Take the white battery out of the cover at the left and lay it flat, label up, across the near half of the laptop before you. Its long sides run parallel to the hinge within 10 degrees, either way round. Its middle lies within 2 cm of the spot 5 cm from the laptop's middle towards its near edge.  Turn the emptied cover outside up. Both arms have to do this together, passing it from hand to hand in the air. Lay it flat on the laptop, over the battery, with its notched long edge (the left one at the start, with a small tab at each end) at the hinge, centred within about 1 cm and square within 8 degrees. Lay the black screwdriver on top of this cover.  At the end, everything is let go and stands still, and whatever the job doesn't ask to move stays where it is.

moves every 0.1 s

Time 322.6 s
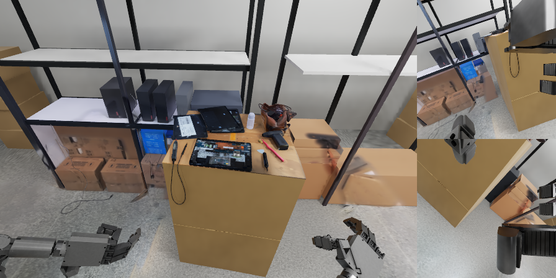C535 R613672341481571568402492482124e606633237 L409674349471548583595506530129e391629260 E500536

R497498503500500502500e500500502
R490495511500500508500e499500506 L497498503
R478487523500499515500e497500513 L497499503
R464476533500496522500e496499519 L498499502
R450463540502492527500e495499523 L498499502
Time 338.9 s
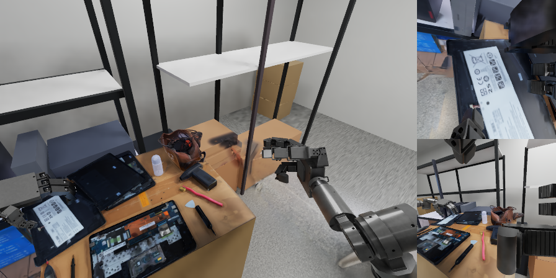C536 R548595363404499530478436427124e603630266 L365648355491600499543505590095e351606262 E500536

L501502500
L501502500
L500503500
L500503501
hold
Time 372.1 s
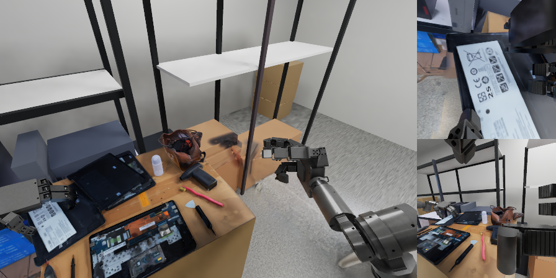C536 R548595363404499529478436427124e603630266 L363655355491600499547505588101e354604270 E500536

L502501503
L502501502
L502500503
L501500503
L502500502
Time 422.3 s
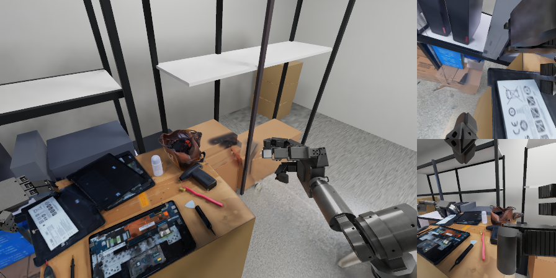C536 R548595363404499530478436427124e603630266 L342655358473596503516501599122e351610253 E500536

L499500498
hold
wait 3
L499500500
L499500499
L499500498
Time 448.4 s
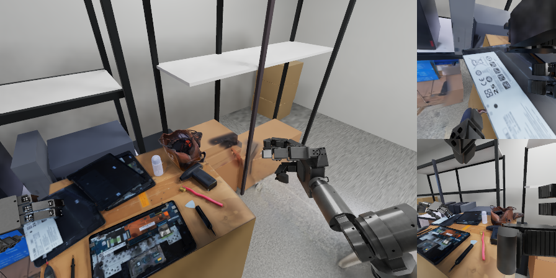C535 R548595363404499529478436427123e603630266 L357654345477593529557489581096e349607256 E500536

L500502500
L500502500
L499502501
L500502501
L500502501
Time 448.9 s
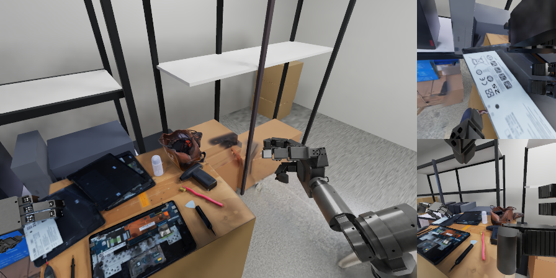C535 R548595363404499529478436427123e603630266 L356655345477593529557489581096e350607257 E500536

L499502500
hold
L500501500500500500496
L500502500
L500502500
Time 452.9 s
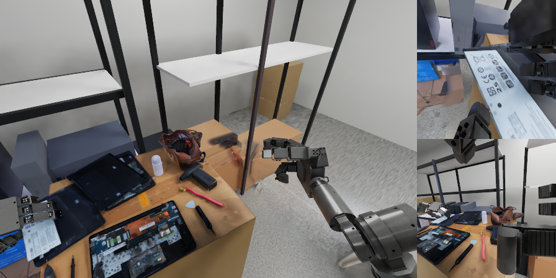C535 R548595363404499529478436427123e603630266 L356655345477593529558490581070e349607256 E500536

hold
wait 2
L500496499
L500493499
L499492500
L499493499
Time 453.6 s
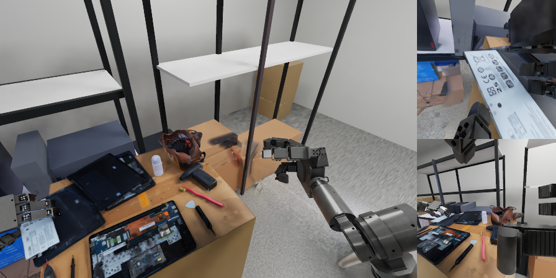C535 R548595363404499529478436427123e603630266 L356651345477593529558489581070e348606255 E500536

L500493500
L500493500
L499496500
hold
hold
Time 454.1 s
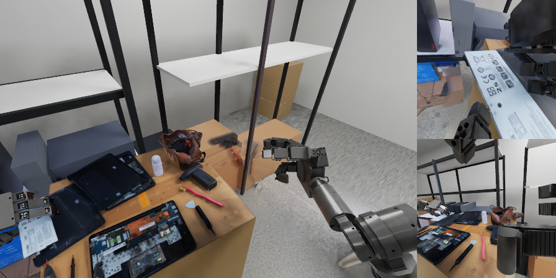C535 R548595363404499529478436427123e603630266 L356649344477593529558489581070e348606254 E500536

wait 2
L500494500
L500488500
L500486500
L500487500
L500490500
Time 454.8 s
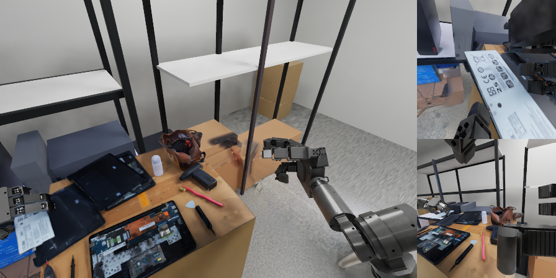C535 R548595363404499529478436427123e603630266 L356643345477593529558489581070e346604252 E500536

L500490500
L500487500
L499486500
L499487500
L500490500
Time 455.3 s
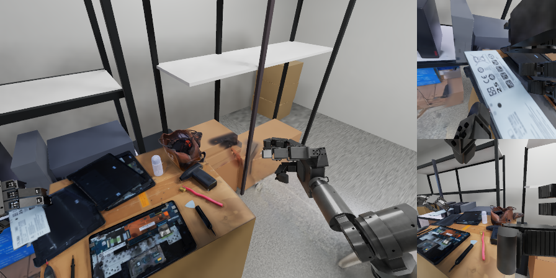C535 R548595363404499529478436427123e603630266 L356637345477593529558489581070e344602251 E500536

L500490500
L500488500
L500486500
L500486500
L499490500
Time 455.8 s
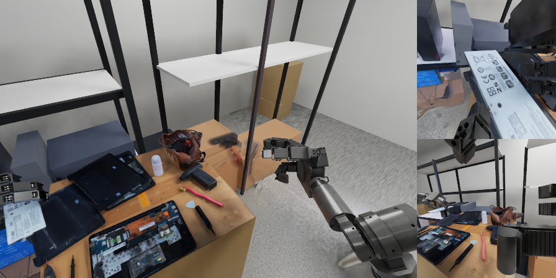C535 R548595363404499529478436427123e603630266 L356630344477593529558489581070e342601250 E500536

L499496500
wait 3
B503496506
B504493512
B506490516
B506489520
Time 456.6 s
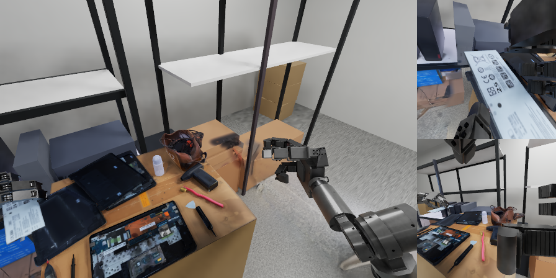C535 R548595364404499529478436427123e603630266 L355629344477593529557489581070e342600249 E500536

B506488521
B505488521
B505487521
B505487521
B505487521
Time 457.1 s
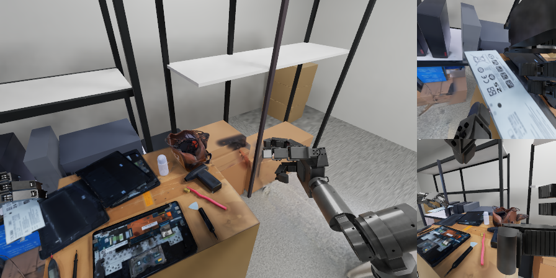C536 R544596363404499529478436427123e599630266 L351630344477593529557489581070e338601249 E500536

B506487521
B506488522
B506488522
B505488522
B505487521
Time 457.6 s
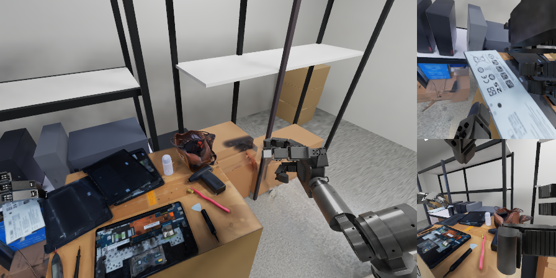C535 R545595364404499528479436426123e602629267 L353629343476593529557489582070e341600248 E500536

B505487521
B505487521
B505487521
B505488522
B505488522
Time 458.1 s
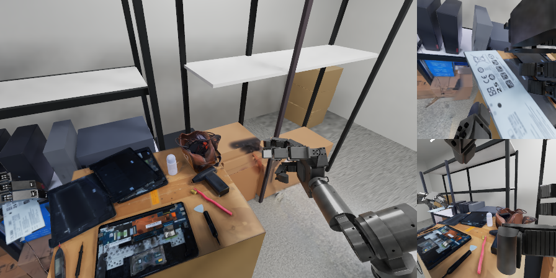C536 R541599363404499529478436427123e596633266 L348633344477593529558489581070e335604250 E500536

B505488522
B505487521
B505487521
B505487521
B505487521
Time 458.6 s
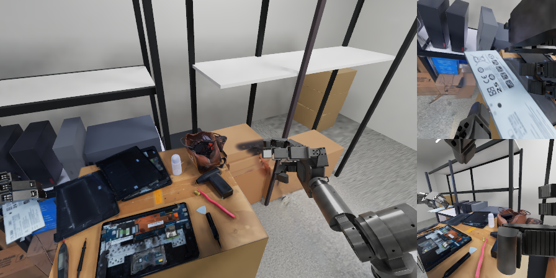C535 R544595364404499529479436426123e599630267 L351629343476593529557489581070e339600249 E500536

B505488522
B505488522
B505488522
B505487521
B505487521
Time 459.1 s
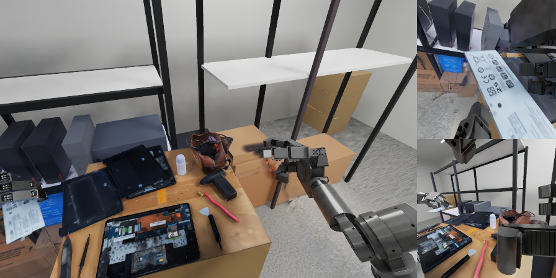C536 R548597362404499529478436427123e603632264 L356631343477593529558489581070e342602248 E500536

B506487521
B506488521
B506488522
B506488522
B506488522
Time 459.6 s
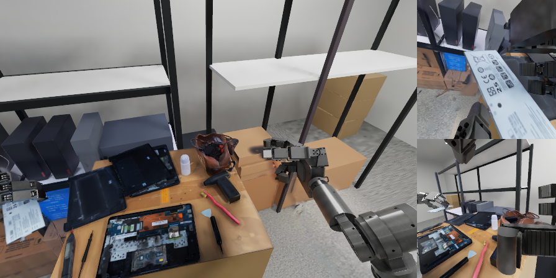C536 R539594363404499529478436427123e594628266 L346628344477593529557489581070e333599249 E500536

B506488522
B506488521
B507488521
B507488521
B507488521
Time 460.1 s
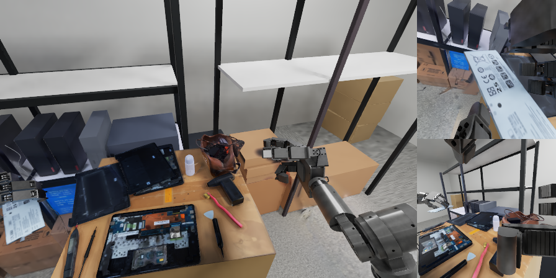C535 R545596363404499530478436427123e600631265 L353631344477593529558489581070e339602249 E500536

B507488521
B507488522
B507488522
B505491516
B504494510
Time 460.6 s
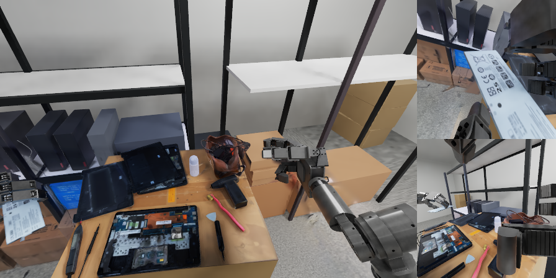C535 R546593363404499529479436426123e602627266 L354627342476593529557489582070e341598248 E500536

B502497505
hold
hold
hold
L506500501
L512500502499499500500
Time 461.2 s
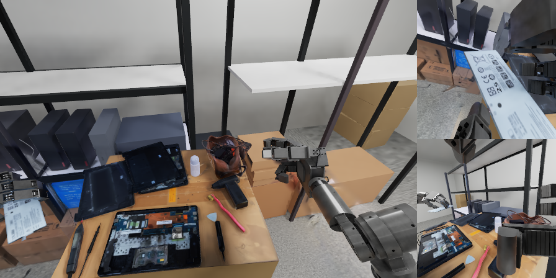C535 R546593362404499529478436426123e602627265 L355626343476593529557489581070e341598247 E500536

L513500503500498500500
L513501503
L513501502500498500500
L513500502
L508500501
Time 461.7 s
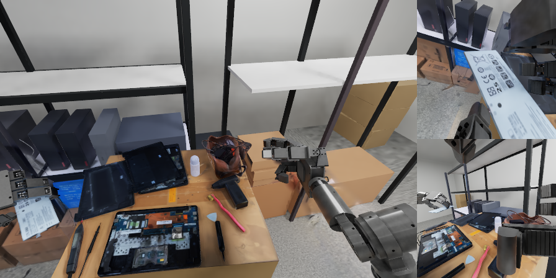C535 R546593362404499529478436426123e602627265 L363626344475593528555490583070e343602244 E500536

L508500501500498500500
L512500502
L513501502499498500500
L513500503
L513500503500498501500
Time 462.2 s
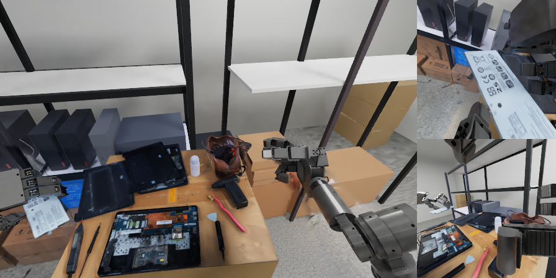C535 R546593362404499529478436426123e602627265 L368627345475593526552491585070e344604243 E500536

L513501502
L508501501
L508500502500498500500
L512500503
L513500502500498500500
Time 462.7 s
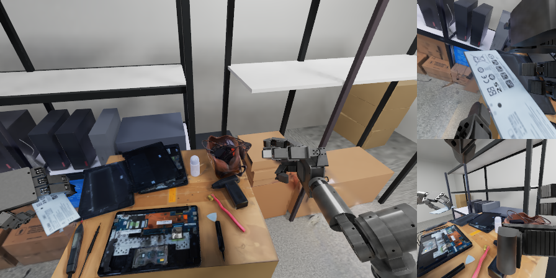C535 R546593362404499529478436426123e602627265 L375626346473593525549491586070e346606241 E500536

L513500502
L513501503500498500500
L513500503
L508500501
L508500501500499500500
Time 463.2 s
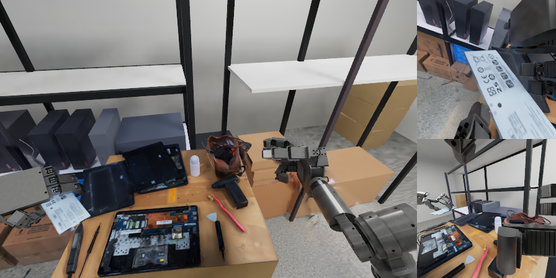C535 R546593362404499529478436426123e602627265 L382627347473593524547491588070e348608241 E500536

L512500502500498500500
L513500503500498500500
L513500503500498500500
L513500502500498500500
L513500502500498501500
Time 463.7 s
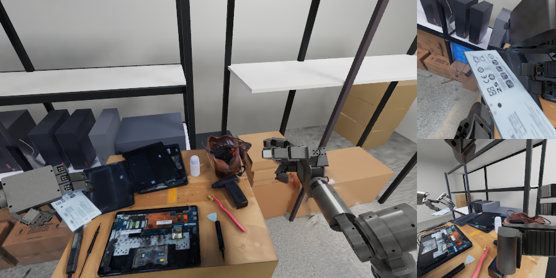C535 R546593362404499529478436426123e602627265 L389627348472593523544492589070e349609240 E500536

L508500502
L508500501500499500500
L512500501500498500500
L513500502500498500500
L513500502500498500500
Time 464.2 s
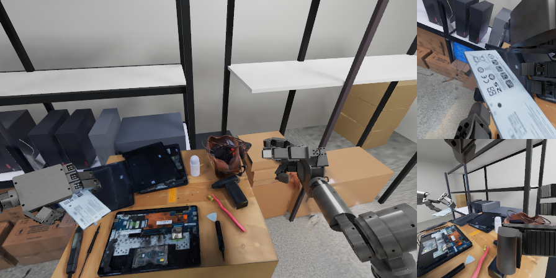C535 R546593362404499529478436426123e602627265 L395627349471593521541492591070e350610241 E500536

L513500502500497500500
L511500502
L511500501501498501500
L513500500500497501500
L514501500
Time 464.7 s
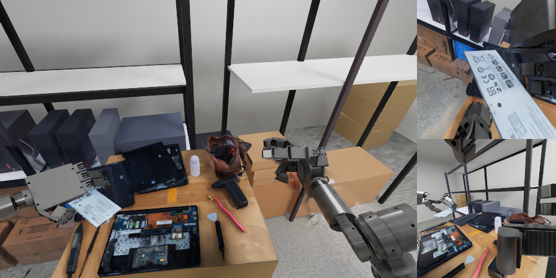C535 R546593362404499529478436426123e602627265 L402627349470593519537493593070e351610241 E500536

L513500501501498500500
L513500500500497500500
L510501500
L509501500501498501500
L512501499500497500500
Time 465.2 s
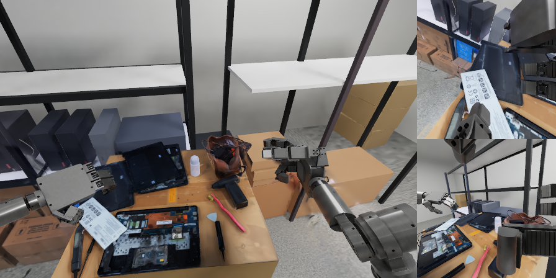C535 R546593362404499529478436426123e602627265 L409627349469593518533493594067e352611242 E500536

L500500500500500500500
L500500500500500500500
L504501499
hold
hold
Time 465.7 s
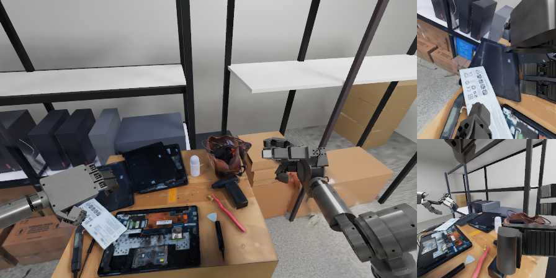C535 R546593362404499529478436426123e602627265 L410628349470594517532493594067e352611242 E500536

hold
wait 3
L498505500498500498508
L496511499496501496508
L496513498496501496500
L497512499496501496500
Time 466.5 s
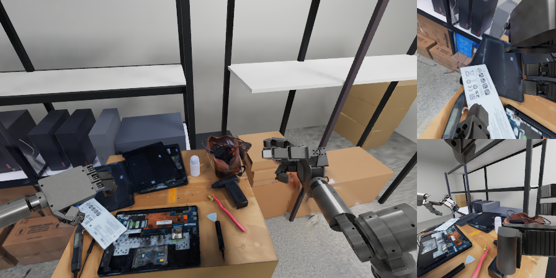C535 R546593362404499529478436426123e602627265 L408630349473595515532495594072e353612242 E500536

L499507499498500497500
L498506499498500497510
L497508499497501497510
L498508499497501497500
L498508499497501497500
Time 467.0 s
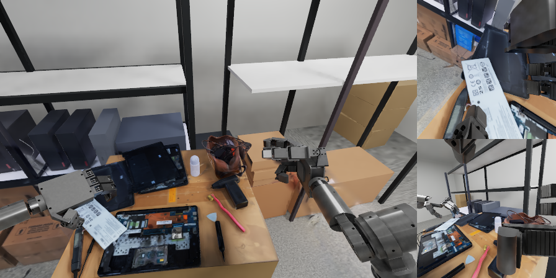C535 R546593362404499529478436426123e602627265 L407636348479597509533498594080e354613241 E500536

L498507499498500497500
L498506500498500498500
L499505500
L499505499499501498509
L498505499498500498509
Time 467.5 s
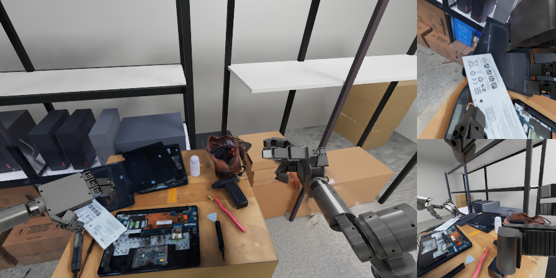C535 R546593362404499529478436426123e602627265 L406639348482598507534500594085e356614241 E500536

L499504499
L499504500499501499500
L499504500
L499503500499500498500
L499503499
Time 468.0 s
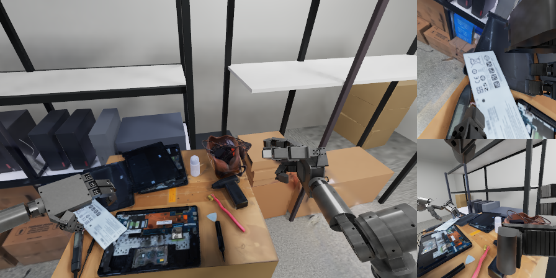C535 R546593362404499529478436426123e602627265 L405641348485599504534501594088e356615241 E500536

L500502499
L499502500499500499500
L499502500
L500502500499500499500
L500503500
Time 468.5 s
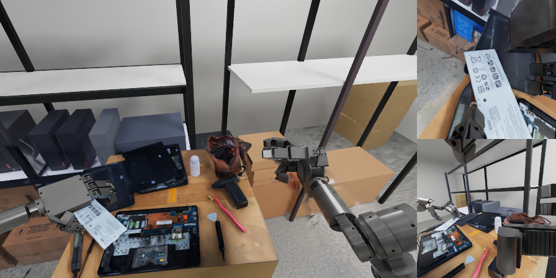C535 R546593362404499529478436426123e602627265 L405642348486599503534502594088e357615241 E500536

L499502500
L499502499499501499500
L499502499
L499502500
L500502500499500499500
